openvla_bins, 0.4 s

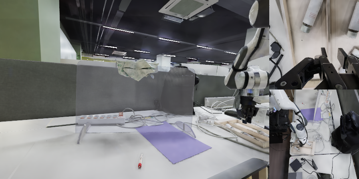R 715 203 702, 7 99 12, -99 8 -12, 28. Camera 330, 5 -99 -12

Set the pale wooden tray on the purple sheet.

123 128 135 130 118 127 81
